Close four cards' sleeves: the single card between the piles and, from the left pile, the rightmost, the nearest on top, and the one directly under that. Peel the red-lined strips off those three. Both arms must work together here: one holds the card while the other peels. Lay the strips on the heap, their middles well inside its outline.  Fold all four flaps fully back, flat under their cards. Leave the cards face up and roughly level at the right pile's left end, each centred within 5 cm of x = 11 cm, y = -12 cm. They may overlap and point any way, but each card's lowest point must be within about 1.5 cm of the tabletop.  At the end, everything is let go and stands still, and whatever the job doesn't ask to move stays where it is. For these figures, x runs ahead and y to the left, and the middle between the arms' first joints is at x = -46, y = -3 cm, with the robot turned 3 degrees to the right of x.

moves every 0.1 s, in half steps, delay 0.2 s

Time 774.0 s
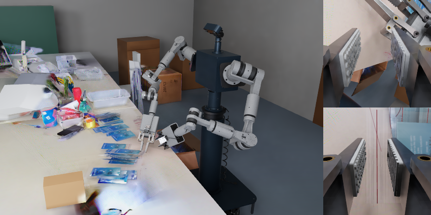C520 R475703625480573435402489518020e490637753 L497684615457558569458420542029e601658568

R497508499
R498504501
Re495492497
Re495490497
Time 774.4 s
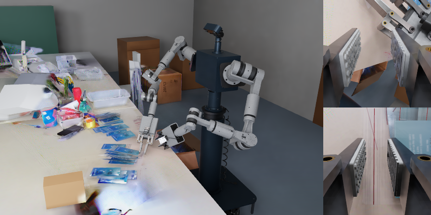C520 R474705625480573435402488518020e490636752 L497684615457558569458420542029e601658568

hold
hold
hold
R500500500500500500495
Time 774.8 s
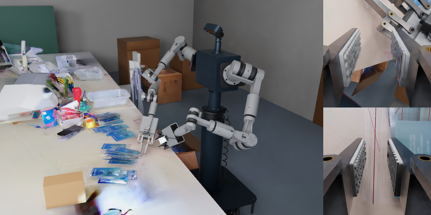C520 R474705625480573435402489517020e489636752 L497684615457558569458420542029e601658568

R500500500500500500495
R500500500500500500495
R502500499500500500495
R500500500500500500495
R500500500500500500495
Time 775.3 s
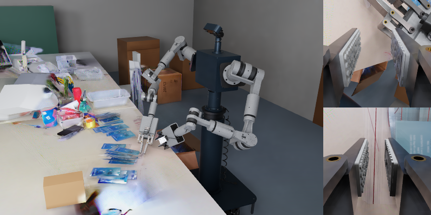C520 R474705625480573435402489518015e489636752 L497684615457558569458420542029e601658568

R500500500500500500495
R500500500500500500495
R500500500500500500495
hold
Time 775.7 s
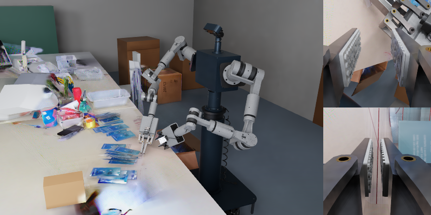C520 R474705625480573435402489518005e489636752 L497684615457558569458420542029e601658568

hold
hold
R500500500500500500508
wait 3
R501492502499500496500
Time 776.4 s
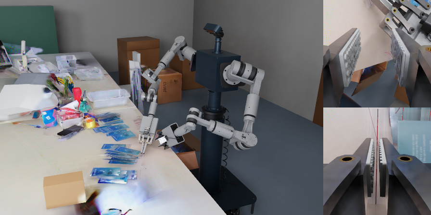C520 R474705625480573435402489518004e489636752 L497684615457558569458420542029e601658568

R502484506497498492500
R499478511494498489500
R500474513493498485500
R501484523494492487500
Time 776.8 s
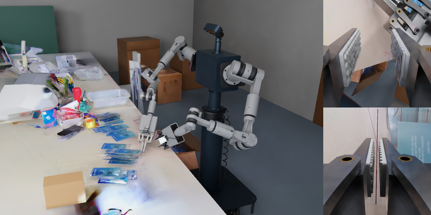C520 R474703625483573434402493517004e487636754 L497684615457558569458420542029e601658568

R504492530495486491500e462504544
R510496541496480493500e456504553 L495502510502500499500
R511496551496474495500 L489506518504500499500
R513498559496472495500 L479512537508498497500
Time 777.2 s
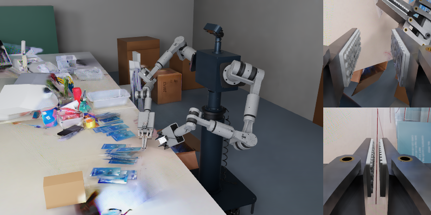C520 R476700631496571430400503508004e480638763 L497684615457558569458420542029e600658568

R517498562494470496500 L470516550510496499500
R518494561494470494500 L466518562512496498500
R515494563493470492500 L462522570514494497500
R517492570490468489500 L461522572516494497500
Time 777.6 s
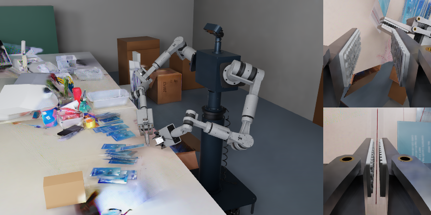C520 R481698643515568428401505484004e473641775 L492686623456555571456418536029e597661573

R523488575489464487500 L462522570516496497500
R522490577489464487500 L465518565512496498500e475530557
R521488575489466485500 L469516559512496498500e478528554
R512490555492474488500 L479510543510498499500
